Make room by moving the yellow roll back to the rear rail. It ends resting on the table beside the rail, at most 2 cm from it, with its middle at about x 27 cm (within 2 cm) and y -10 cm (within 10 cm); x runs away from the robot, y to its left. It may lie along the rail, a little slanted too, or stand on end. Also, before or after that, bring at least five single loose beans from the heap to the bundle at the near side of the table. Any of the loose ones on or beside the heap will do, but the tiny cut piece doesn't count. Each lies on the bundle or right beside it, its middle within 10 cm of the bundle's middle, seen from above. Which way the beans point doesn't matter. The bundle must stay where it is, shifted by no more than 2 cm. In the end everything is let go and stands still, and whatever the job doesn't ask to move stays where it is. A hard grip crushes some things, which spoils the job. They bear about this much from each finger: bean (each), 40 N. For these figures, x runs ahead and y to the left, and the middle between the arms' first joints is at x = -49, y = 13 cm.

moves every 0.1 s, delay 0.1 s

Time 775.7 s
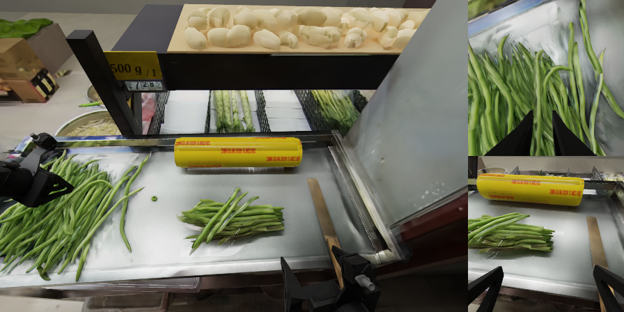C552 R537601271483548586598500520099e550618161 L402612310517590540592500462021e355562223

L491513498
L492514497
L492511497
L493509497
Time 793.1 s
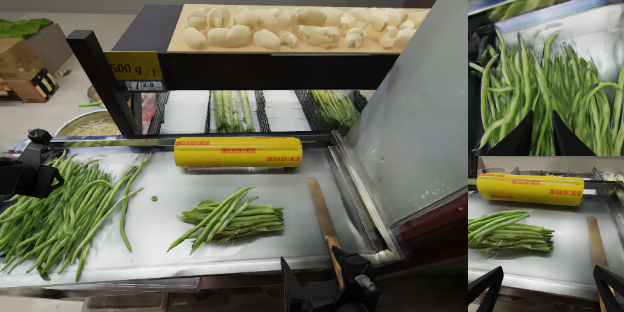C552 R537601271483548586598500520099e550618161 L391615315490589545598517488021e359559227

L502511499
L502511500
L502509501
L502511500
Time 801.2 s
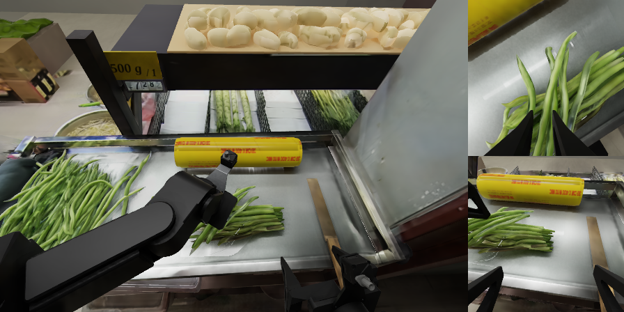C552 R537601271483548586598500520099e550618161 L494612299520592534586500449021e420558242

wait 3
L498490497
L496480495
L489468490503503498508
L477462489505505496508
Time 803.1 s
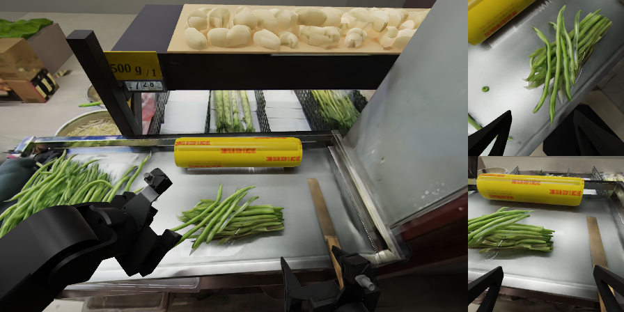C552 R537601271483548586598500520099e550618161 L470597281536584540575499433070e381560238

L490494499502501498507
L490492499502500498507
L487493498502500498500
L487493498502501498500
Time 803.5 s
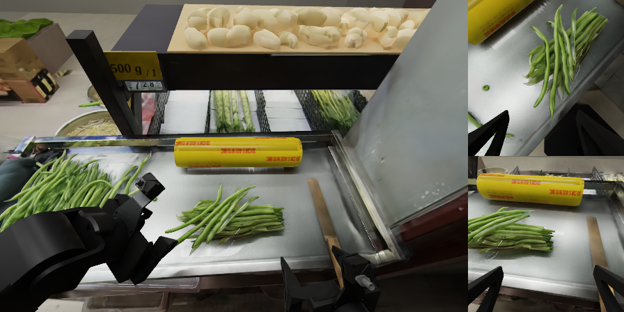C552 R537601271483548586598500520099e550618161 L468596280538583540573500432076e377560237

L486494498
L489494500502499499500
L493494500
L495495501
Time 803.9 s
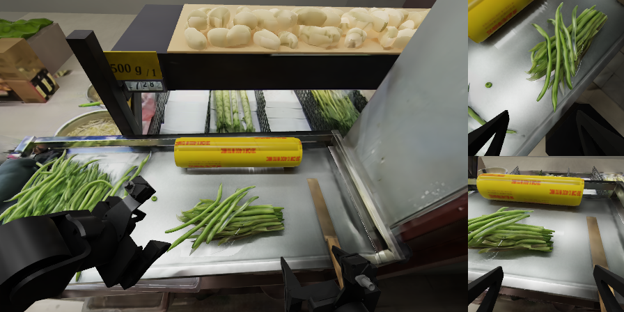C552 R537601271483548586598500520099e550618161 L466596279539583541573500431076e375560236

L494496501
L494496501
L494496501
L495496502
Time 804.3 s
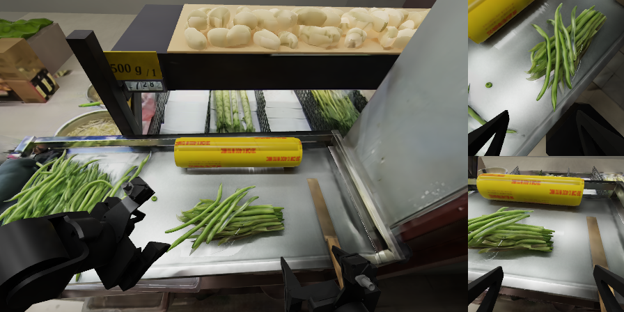C552 R537601271483548586598500520099e550618161 L466596279539582541573500431076e374560235

L497497502
L499498501
hold
hold
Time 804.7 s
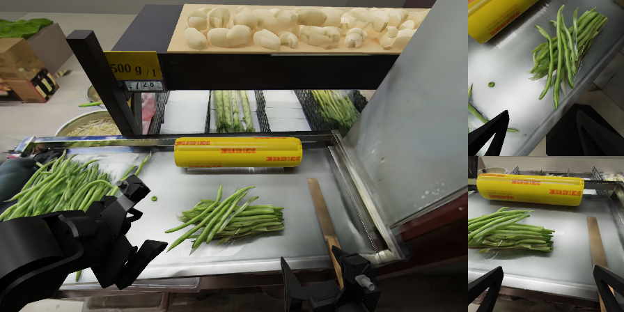C552 R537601271483548586598500520099e550618161 L465595279539582542573500432076e374560235

hold
hold
hold
hold
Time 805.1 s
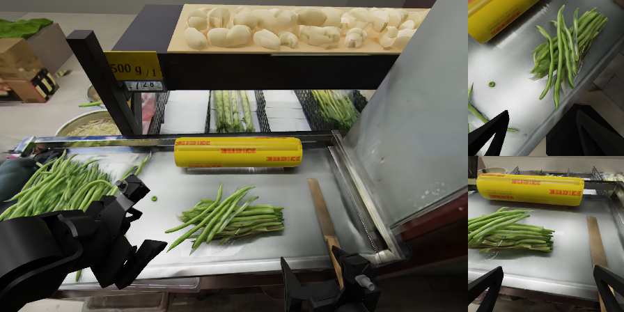C552 R537601271483548586598500520099e550618161 L465595279539582542573500432076e374560235

hold
hold
hold
hold
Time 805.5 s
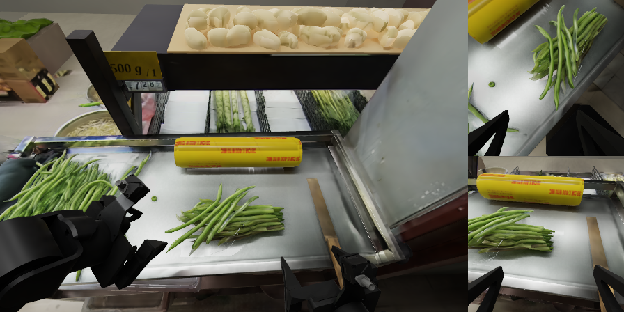C552 R537601271483548586598500520099e550618161 L465595279539582542573500432076e374560235

hold
hold
hold
hold
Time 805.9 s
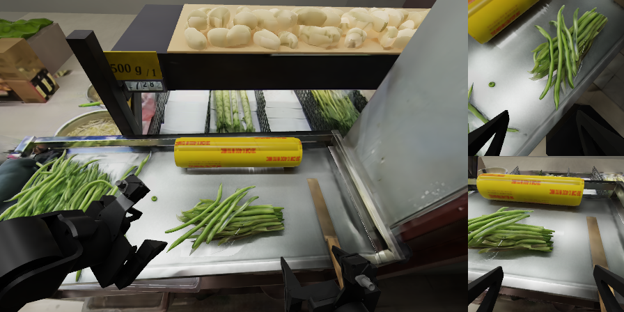C552 R537601271483548586598500520099e550618161 L465595279539582542573500432076e374560235

done
